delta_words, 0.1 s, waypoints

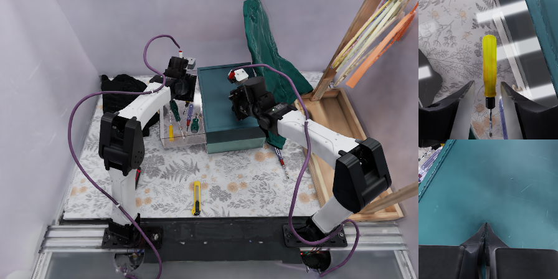R 69 670 542, -44 52 73, 85 -2 53, 0. L -112 730 655, 16 72 67, 97 0 -23, 32. Camera 853, -3 85 52, 100 3 0

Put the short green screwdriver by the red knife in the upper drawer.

R right 5 down 26 near 13 tipnear 6 tipright 3 L left 51 up 73 near 58 tipaway 1 open 2
